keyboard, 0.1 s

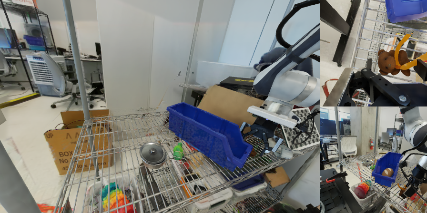R 431 352 399, -30 93 -21, -58 0 82, 72. Camera 372, 4 41 91, 100 -9 0

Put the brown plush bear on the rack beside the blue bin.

> d1 f1 x8
